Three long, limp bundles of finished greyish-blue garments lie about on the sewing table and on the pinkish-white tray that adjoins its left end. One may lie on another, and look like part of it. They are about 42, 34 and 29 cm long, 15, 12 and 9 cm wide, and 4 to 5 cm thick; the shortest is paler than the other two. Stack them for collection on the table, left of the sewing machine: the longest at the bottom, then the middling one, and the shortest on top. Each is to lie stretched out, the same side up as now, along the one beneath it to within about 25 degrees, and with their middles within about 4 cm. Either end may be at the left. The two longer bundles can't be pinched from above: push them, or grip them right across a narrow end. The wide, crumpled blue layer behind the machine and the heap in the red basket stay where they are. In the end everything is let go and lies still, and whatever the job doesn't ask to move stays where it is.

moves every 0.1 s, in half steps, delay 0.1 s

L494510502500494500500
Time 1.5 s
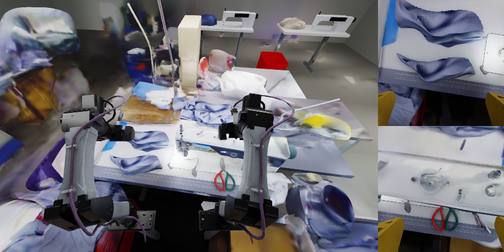C548 R551629352500588547600499501093 L424630351502589545600498500093

L490518505498488498500
L475544510496470498500
L461560515496454496500
L443582522494436496500
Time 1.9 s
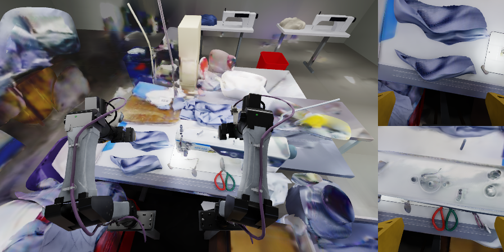C548 R551629352500588547600499501093 L423638351500592539600496508093

L432588527498422498500
L424592533498414498500
L420598537498410498500
L418600540498408498500
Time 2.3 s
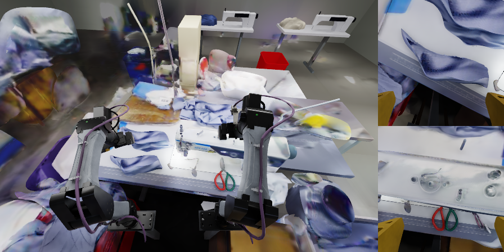C548 R551629352500588547600499501093 L414654353489595530590497544093

L418602538496408500500
L424596535498412500500
L426592531498416500500
L437576522498428502500
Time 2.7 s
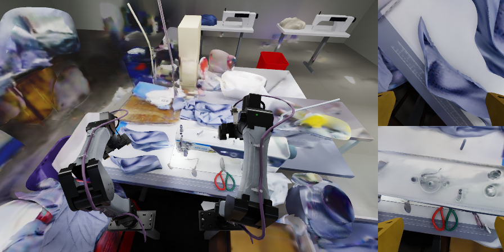C548 R551629352500588547600499501093 L404672358481597517565500576093

L445564518498436502500
L461542511500452504500
L468528506500464504500
L478512501500476504500
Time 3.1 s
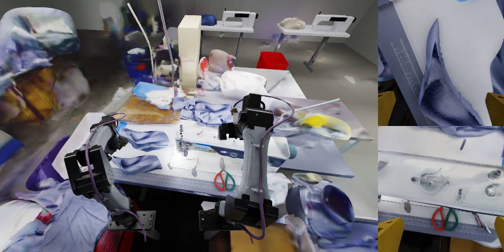C548 R551629352500588547600499501093 L398680360477597511545501589093

L484508499500484504500
L486504497498490502500
L488504497498492502500
L488504495496492502500
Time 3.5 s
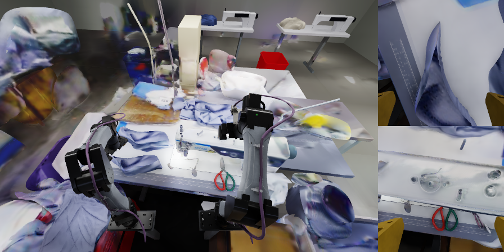C548 R551629352500588547600499501093 L397681361477597511541500591093

L490504495496492502500
L492504495496494502500
L494500496
L496496498
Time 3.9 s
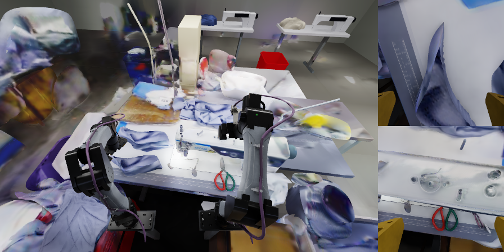C548 R551629352500588547600499501093 L396682360476597509539501592093

L498496500
hold
L500496502
L500496502
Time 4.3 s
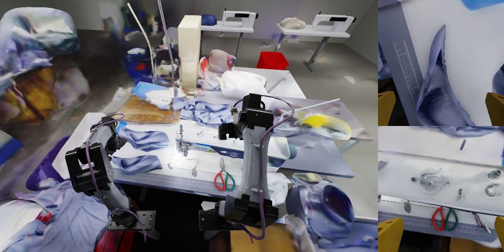C548 R551629352500588547600499501093 L396682360475596509538501592093

hold
hold
hold
hold
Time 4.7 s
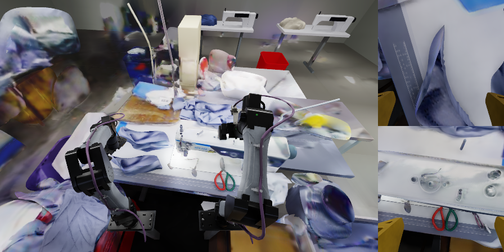C548 R551629352500588547600499501093 L395682360475596509538501593093

hold
L498514498498502496500
L494526498498502494500
L490556499495502488500
L490576499495502482500
L494586500495504480500
L504566502499506484500
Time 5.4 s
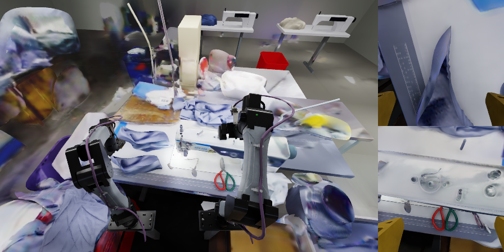C548 R551629352500588547600499501093 L392689359479598504535504594093

L510558503501508488500
L512552505503508492500
L512556503503506492500
L512556499501506492500
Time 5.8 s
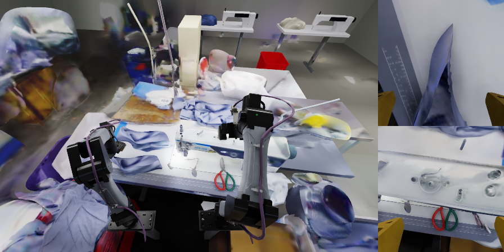C548 R551629352500588547600499501093 L392695360482598503536504593093

L510548499502506494500
L510540501504506494500
L510538499504504494500
L510538497502504494500
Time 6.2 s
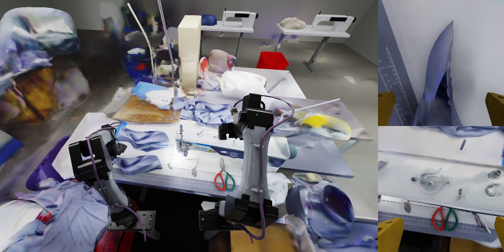C548 R551629352500588547600499501093 L392700360482598504536503593093

L512540495502504494500
L512538495502504494500
L512532493502504494500
L512526495502504494500
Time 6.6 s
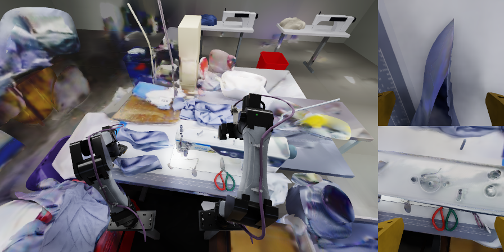C548 R551629352500588547600499501093 L392702360482598504536503593093

L512522495502504494500
L514522493500504494500
L513522491500504494500
L513522491499504492500
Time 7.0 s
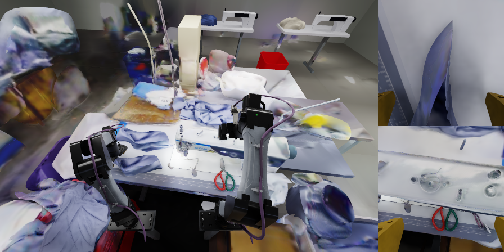C548 R551629352500588547600499501093 L392703360482598505536502593093

L512518493500504494500
L508510499
L504504502
hold
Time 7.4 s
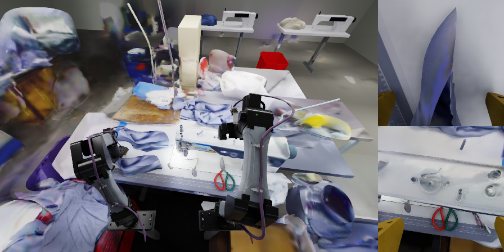C548 R551629352500588547600499501093 L393705359484599505538501593093

hold
hold
hold
L500500498498500500460
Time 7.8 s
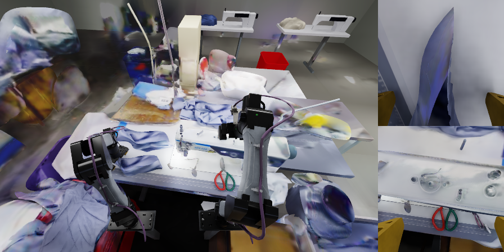C548 R551629352500588547600499501093 L393705360485599505538501592093

L500500498498500500460
L500498498498500500460
L500498498498500500460
L500498498498500500460
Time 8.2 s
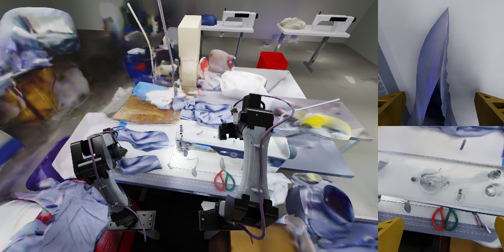C548 R551629352500588547600499501093 L393705360485599506538500592069

L500498498498500500460
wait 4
L504486498500500502490
L510474497
L524436494504500506490
L536400492509500509490
L554354494517502513490
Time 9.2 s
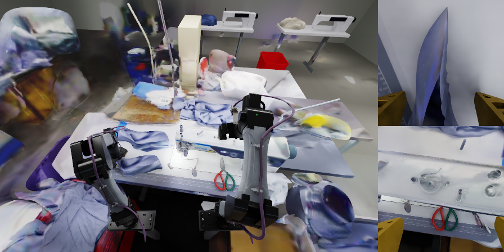C548 R551629352500588547600499501093 L395702358484599504539503592069

L562326498523500516490
L564318494523498516490
L560318494523494516490
L551318491523492518490
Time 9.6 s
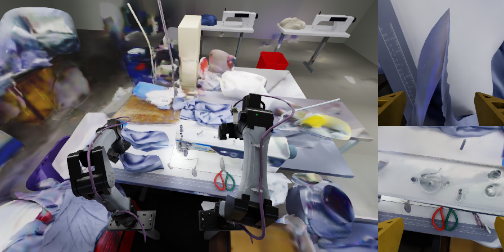C548 R551629352500588547600499501093 L407678359479597514544497590069

L547316487523490520490
L551316485525490520490
L553316484525490520490
L566328500529490520490
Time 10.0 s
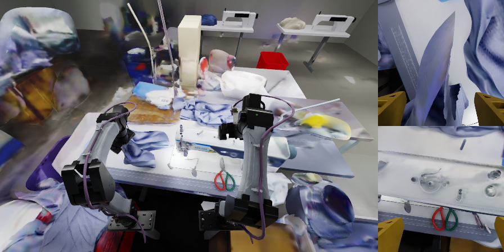C548 R551629352500588547600499501093 L418654360472593522547494588069

L575340515530490522490
L587380546531490516490
L593420572529490512490
L592458590528490506490
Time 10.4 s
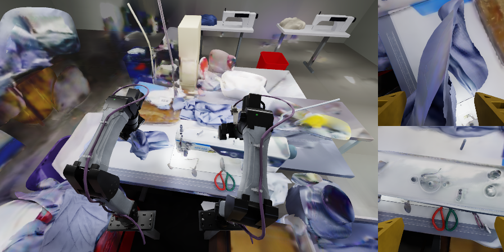C548 R551629352500588547600499501093 L435634367466588534551487585069

L591472604532490504490
L583474607536490502490
L577470607538490501490
L562464594538490501490
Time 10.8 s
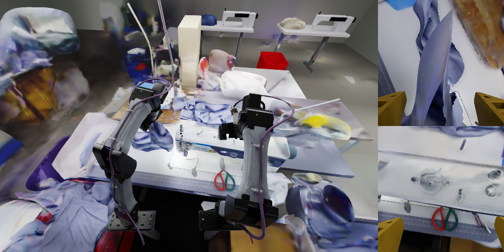C548 R551629352500588547600499501093 L452637384465585539552483583069

L551460581536492502490
L530458552530492502490
L516456535526492500490
L503456518522492501490
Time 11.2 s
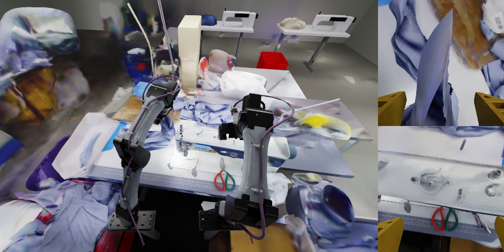C548 R551629352500588547600499501093 L461638394465582546552477582069

L497458512520492501490
L495460508520494501490
L495460508520494501490
L495460510520494501490
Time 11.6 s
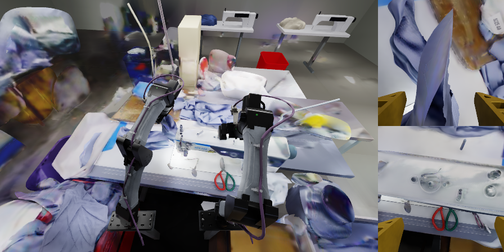C548 R551629352500588547600499501093 L461638394464582546552477582069

L495460510520494499490
L497462510520494499490
L501464508518496497490
L501468508516498495490
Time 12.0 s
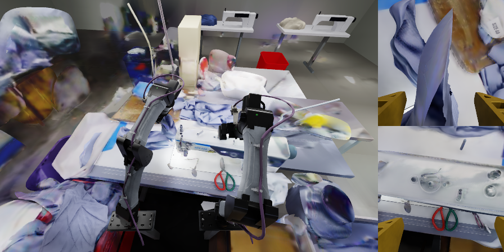C548 R551629352500588547600499501093 L460637395462579548551475582069

L500472504512500495490
L498474500510500495490
L498478496506500498490
L496484496
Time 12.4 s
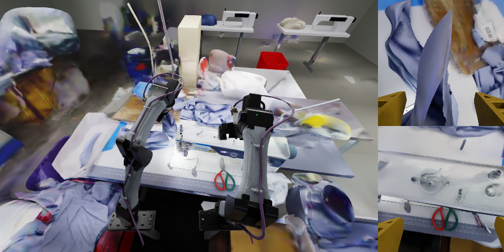C548 R551629352500588547600499501093 L460634396463577551550470581069

L498496498
L500504498
L500506498
L500506498
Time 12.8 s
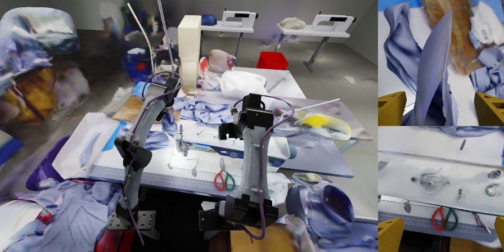C548 R551629352500588547600499501093 L460632396463577552550469581069

L500506498
L498506498
L500504498
L500504498
L500504498
L500510500
L500510500
L500510502
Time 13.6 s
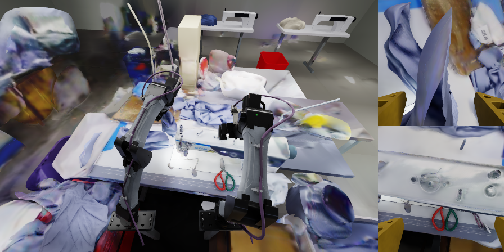C548 R551629352500588547600499501093 L460632395463577553550469581069

L502510500
L490518501492500503490
L476526504488500503490
L454542505478500505490
L434554506470502506490
L430554507470502506490
L431564511468504506490
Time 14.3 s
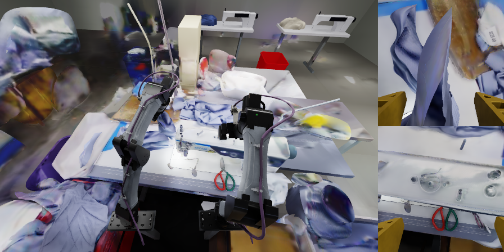C548 R551629352500588547600499501093 L451635396460580546548476584069

L437570514470506504490
L441574518470508502490
L440576526474508500490
L442576534478508497490
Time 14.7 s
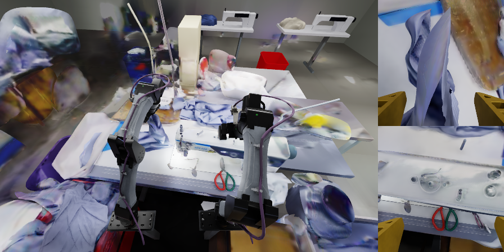C548 R551629352500588547600499501093 L439641397458583535548488587069

L447580540480510495490
L447590542480510493490
L449598542479510491490
L453600539479510489490
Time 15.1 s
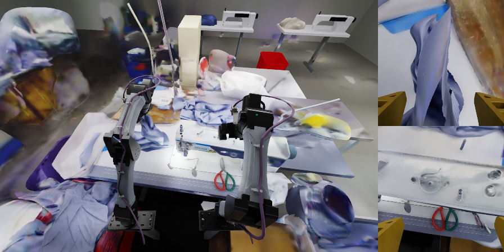C548 R551629352500588547600499501093 L427648401458585530548493587069

L454604539481510487490
L456606537483510487490
L456604535485510485490
L454604537485508485490
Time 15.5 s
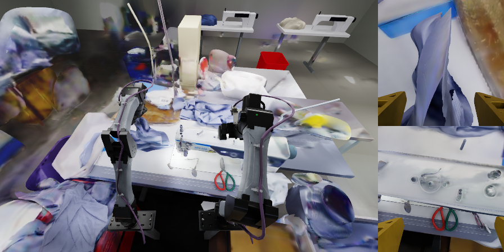C548 R551629352500588547600499501093 L418658404461589525548497587069

L454604537487508485490
L456604535487508485490
L458600535489508483490
L464614534487510481490
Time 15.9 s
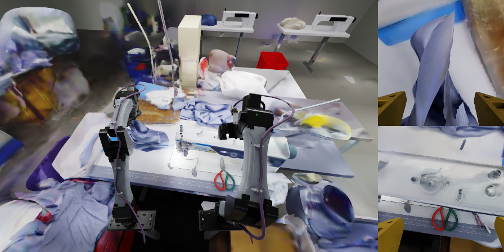C548 R551629352500588547600499501093 L407666407463590522547498588069

L474620534485510479490
L496606524485512479490
L515600517484512477490
L527594508482514475490
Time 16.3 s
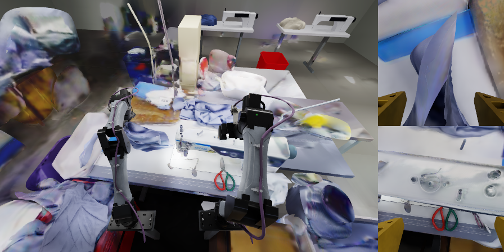C548 R551629352500588547600499501093 L397675411463591520546500589069

L528594506482512473490
L528596502482510473490
L530594496480510473490
L534584496482510475490
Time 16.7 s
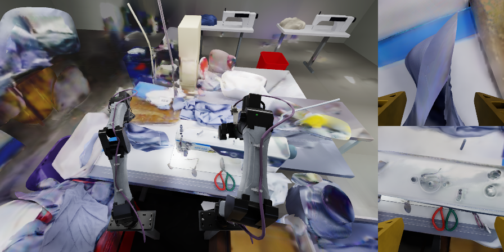C548 R551629352500588547600499501093 L394681413465592518547500588069

L536578496482510475490
L536574494482510475490
L534572492482508477490
L531572486480508477490
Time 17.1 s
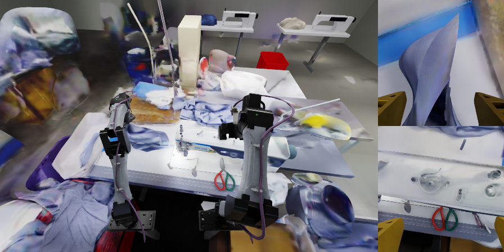C548 R551629352500588547600499501093 L395685415469593518548499588069

L527564482481506481490
L525556482483506483490
L525550482485506483490
L523548482485506483490
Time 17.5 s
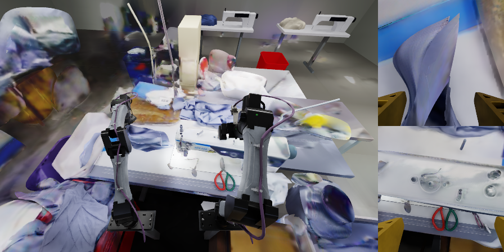C548 R551629352500588547600499501093 L396687415471594517549499587069

L523548482485506483490
L523548482485506485490
L521542485487506487490
L515532487489504491490
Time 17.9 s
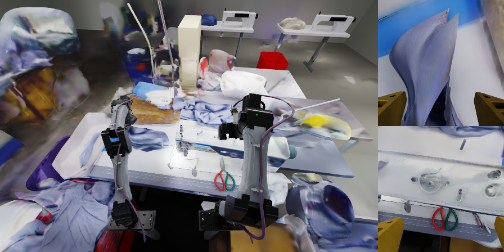C548 R551629352500588547600499501093 L398691414476596514550500586069

L507518491494502494490
L504510494
L500506496
hold
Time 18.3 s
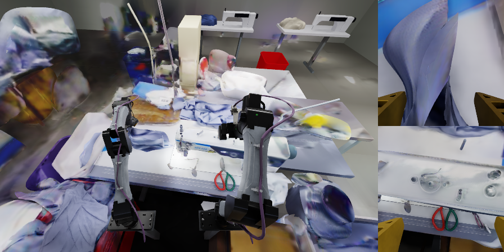C548 R551629352500588547600499501093 L399693413479597512551501586069

hold
hold
L500500498500500502525
L498500498500500502525
L498500498500500502521
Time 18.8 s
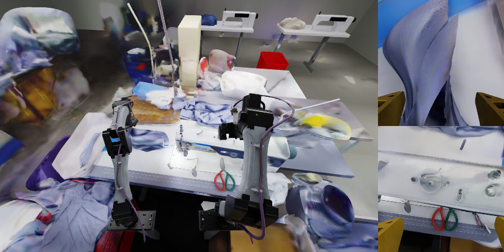C548 R551629352500588547600499501093 L399694412479597511551502586091

L496492504
L498490506
L496490504
L496490504
L496490504
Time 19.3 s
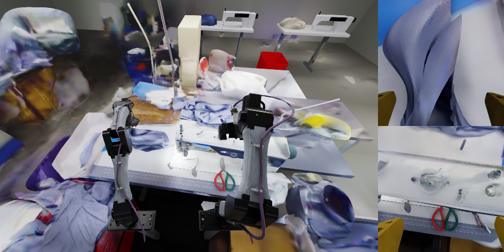C548 R551629352500588547600499501093 L399694412479597510551502586092

L496488506
L496488504
L496488504
L496488504
L496490504
L498490504
L498490504
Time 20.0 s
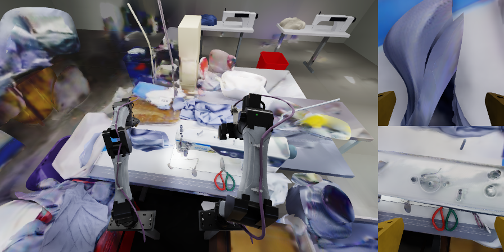C548 R551629352500588547600499501093 L399694412478597510551503586092

L498490504
L498490502
L500494502
hold
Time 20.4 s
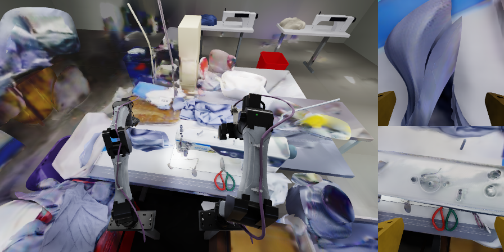C548 R551629352500588547600499501093 L399693412478597511551502586092

hold
L500506498
L500506498
L500506498
L502506498
L502506498
L502506498
L500506498
L500504498
hold
L500504498
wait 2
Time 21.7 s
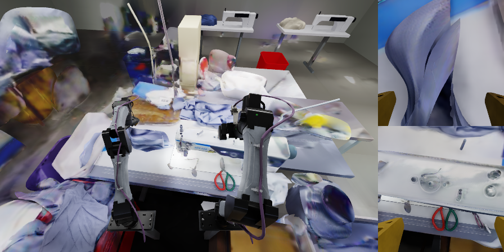C548 R551629352500588547600499501093 L399693412478597511551502586092

hold
L502488500
L502476500502500502500
L504436500511500507500
L506400496515498511500
L480376473517512513500
L453368453519524513500
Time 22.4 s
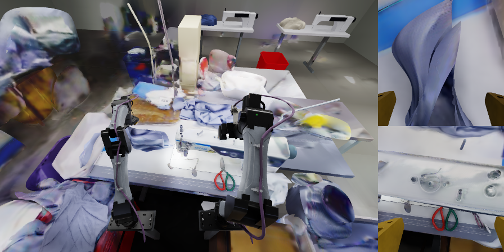C548 R551629352500588547600499501093 L399684411475596515552500585092

L415416427509538507500
L381460428506548504500
L365502431502556498500
L373524432498564496500
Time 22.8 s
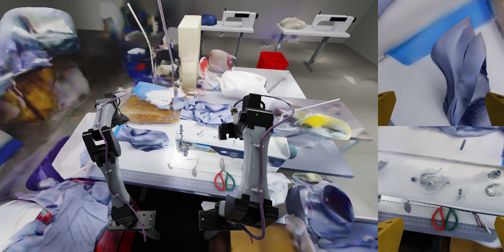C548 R551629352500588547600499501093 L382674394475595518565503576092

L390520437498570494500
L398506441502574494500
L398496441504574494500
L395500435502574494500
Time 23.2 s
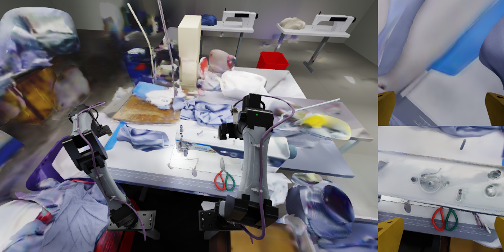C548 R551629352500588547600499501093 L359679378484597518585504552092

L401504434499572492500
L410514440497570490500
L435534450493562486500
L457544455491554483500
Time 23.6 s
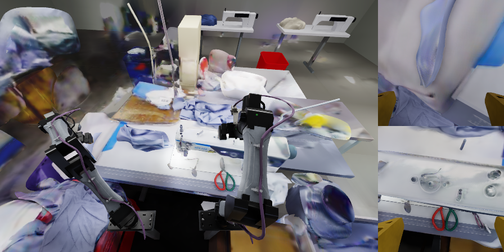C548 R551629352500588547600499501093 L341677367486597521595507530092

L482538471493542482500
L495528482497532484500
L508520493499520484500
L512520501501512484500
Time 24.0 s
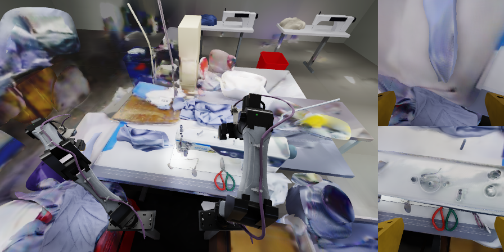C548 R551629352500588547600499501093 L337679362491598518599506514092

L512522505503508486500
L512526505503504486500
L512526505503504486500
L512526503501502486500
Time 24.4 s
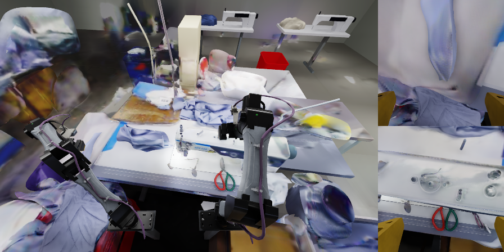C548 R551629352500588547600499501093 L337678363492598519599506511092

L510524503501502486500
L506516502501500490500
hold
L500492502
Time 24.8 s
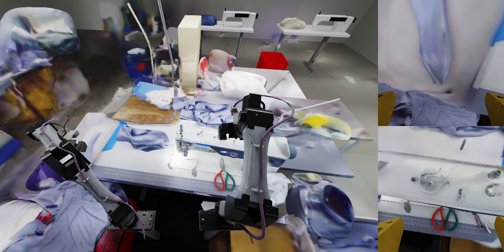C548 R551629352500588547600499501093 L338683363499598519599499511092

L498490502
L498492502
L498496500
hold
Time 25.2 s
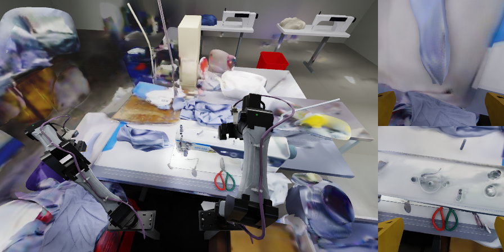C548 R551629352500588547600499501093 L338682363499598519599499511092

hold
L496512504494498502500
L492528507490498503500
L489558513482496503500
L487588511472492504500
L489602511466492504500
